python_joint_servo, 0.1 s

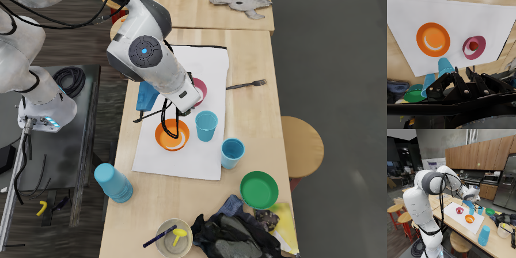R joints -20 -5 2 -137 29 142 -26, 521 -123 168, 28 22 -93, 20 94 29, 31. Camera 493 -591 902, 3 45 -89, 100 -7 0
arm.servo_j([-0.349, -0.082, 0.028, -2.387, 0.502, 2.472, -0.455])
arm.gripper.move(0.031)

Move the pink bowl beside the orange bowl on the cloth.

arm.servo_j([-0.331, -0.025, 0.067, -2.379, 0.397, 2.428, -0.232])
arm.gripper.move(0.030)
